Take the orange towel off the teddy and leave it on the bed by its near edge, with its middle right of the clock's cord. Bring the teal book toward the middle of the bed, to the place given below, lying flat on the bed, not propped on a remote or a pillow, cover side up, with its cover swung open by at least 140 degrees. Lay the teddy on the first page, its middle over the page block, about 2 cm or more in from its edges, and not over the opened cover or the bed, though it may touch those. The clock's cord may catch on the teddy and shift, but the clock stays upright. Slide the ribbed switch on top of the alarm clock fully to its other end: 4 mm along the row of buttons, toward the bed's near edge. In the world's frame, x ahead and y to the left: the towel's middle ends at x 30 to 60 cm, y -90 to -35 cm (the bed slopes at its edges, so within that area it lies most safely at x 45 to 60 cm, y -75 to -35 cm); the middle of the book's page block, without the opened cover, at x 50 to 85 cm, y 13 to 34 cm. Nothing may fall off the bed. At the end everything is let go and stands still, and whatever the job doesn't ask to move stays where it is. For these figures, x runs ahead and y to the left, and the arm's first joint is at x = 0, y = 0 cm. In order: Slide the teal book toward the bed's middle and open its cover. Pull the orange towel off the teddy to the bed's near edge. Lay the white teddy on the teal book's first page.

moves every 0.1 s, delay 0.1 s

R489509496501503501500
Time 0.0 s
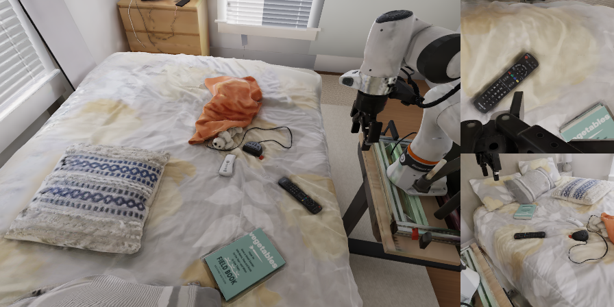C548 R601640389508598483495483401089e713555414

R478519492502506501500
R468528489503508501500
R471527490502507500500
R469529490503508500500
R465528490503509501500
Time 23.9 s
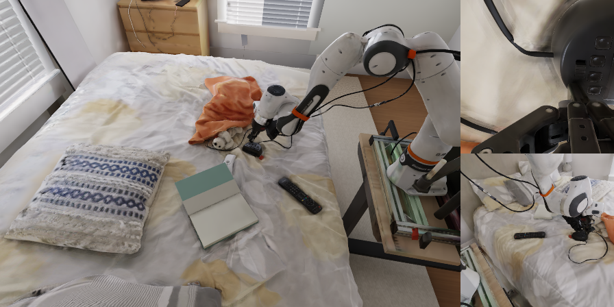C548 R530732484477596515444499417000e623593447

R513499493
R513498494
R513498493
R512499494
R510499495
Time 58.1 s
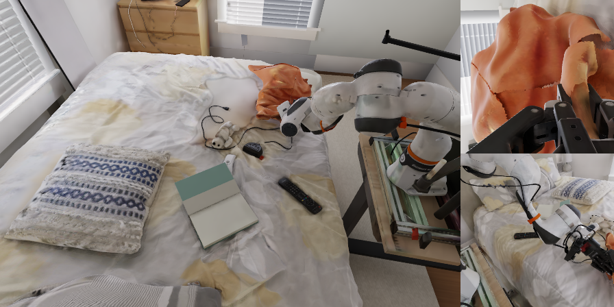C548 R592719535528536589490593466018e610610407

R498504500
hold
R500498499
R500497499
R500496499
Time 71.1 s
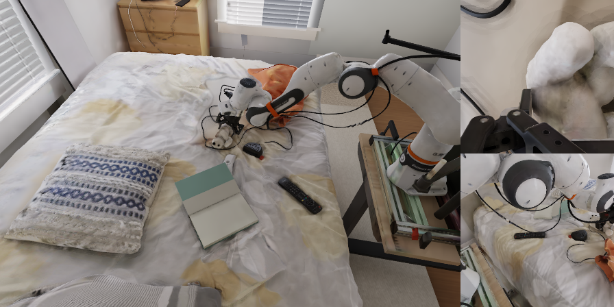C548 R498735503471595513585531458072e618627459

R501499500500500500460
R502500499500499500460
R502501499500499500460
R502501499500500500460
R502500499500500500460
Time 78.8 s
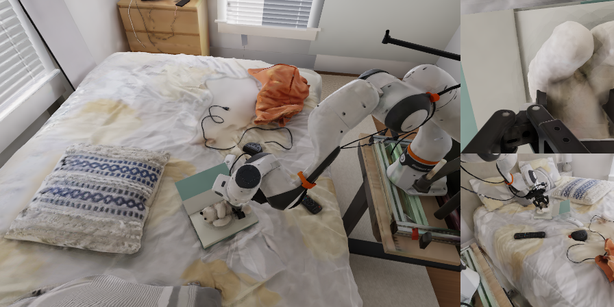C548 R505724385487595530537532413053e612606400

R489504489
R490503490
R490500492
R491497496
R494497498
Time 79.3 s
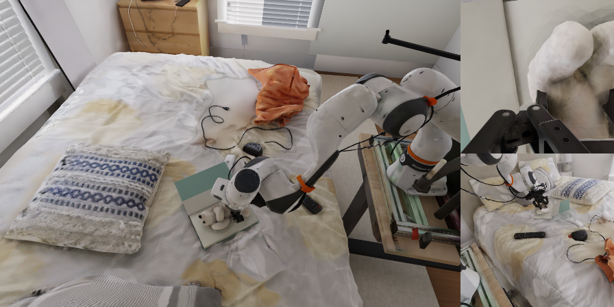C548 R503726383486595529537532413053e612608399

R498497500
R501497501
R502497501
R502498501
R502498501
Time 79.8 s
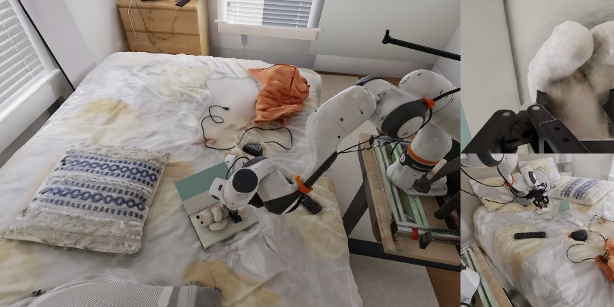C548 R501726382486595529537532413053e611610398

R502498501
R502499501
R502499501
R502499501
R502499501
R502499501500500499523
R502499501500500499523
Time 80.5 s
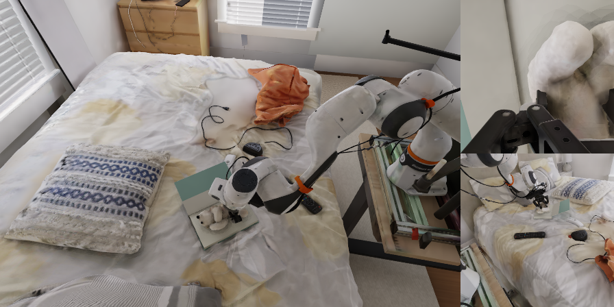C548 R502726382486595529537532413053e611610398

R501498500500500500523
R501498500500500500517
R501498500500500500508
hold
hold
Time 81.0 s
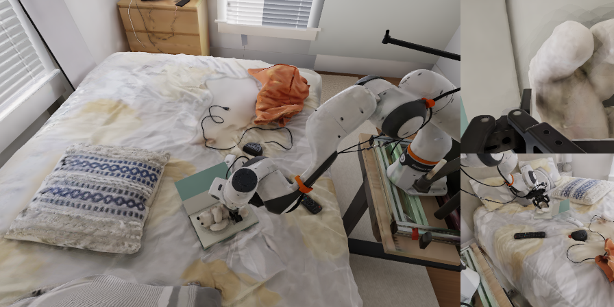C548 R502725382486595529537532413076e611610398

hold
hold
hold
hold
hold
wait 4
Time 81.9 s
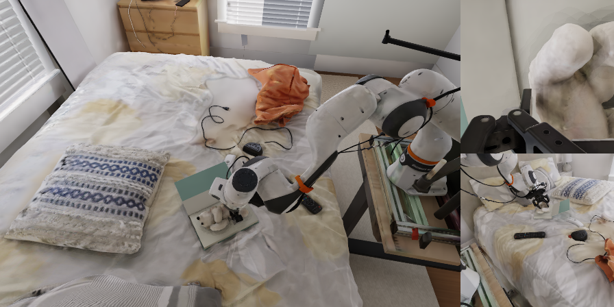C548 R502725383487595529538532413076e612609398

R502482494
R505463488
R508446483
R512436479
R514434478
R515436479
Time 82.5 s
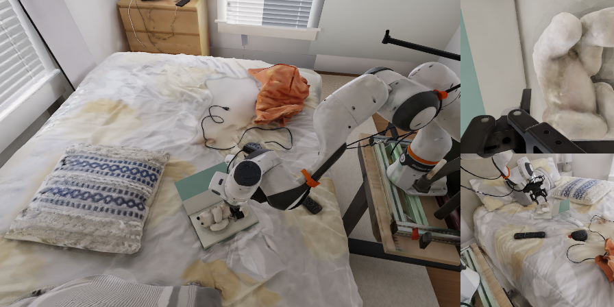C548 R503710378486595529537532413076e615601398

R512457487
R509478493
R505496498
R503505500
R501506500
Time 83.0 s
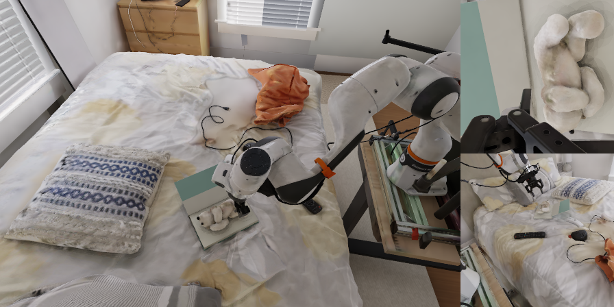C548 R506696374486595530537533413076e620592397

R499504499
R497502499
R496502499
R496501499
R496501499
R496501499
R496501499
R496501499
R497501499
R497501498
R498502498
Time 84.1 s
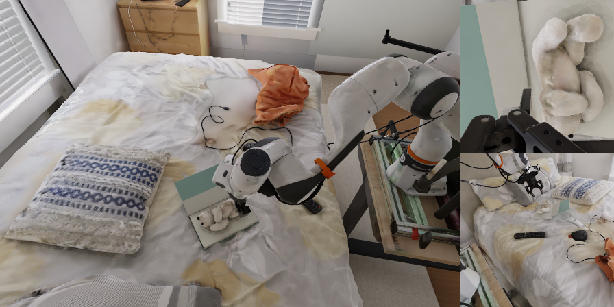C548 R507697374487595529537532413076e619592397

R498502499
R499501499
hold
hold
hold
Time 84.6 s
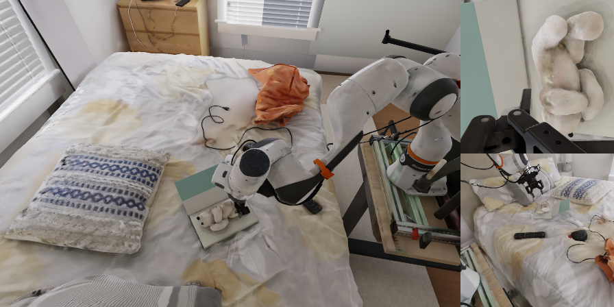C548 R506697374486595529537532413076e619593397

hold
hold
hold
hold
hold
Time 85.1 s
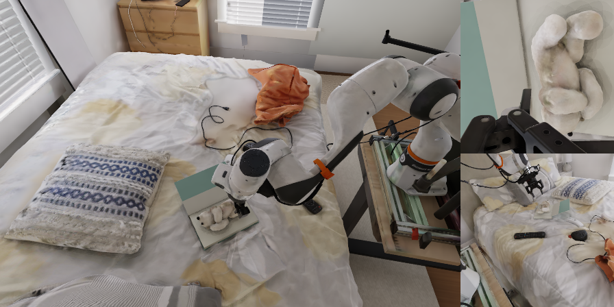C548 R506697374486595529537532413076e619593397

hold
hold
hold
hold
hold
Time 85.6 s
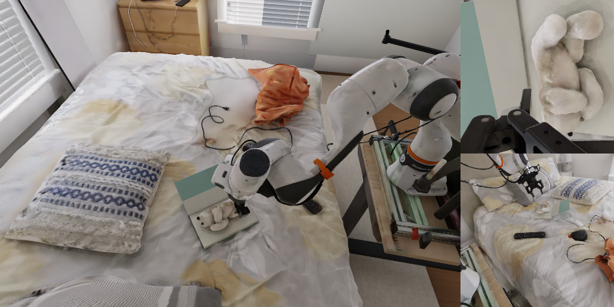C548 R506697374486595529537532413076e619593397

hold
hold
hold
hold
hold
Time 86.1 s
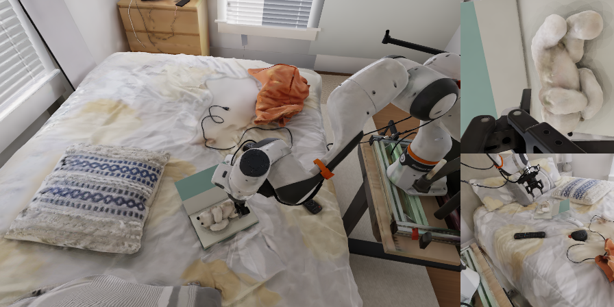C548 R506697374486595529537532413076e619593397

done
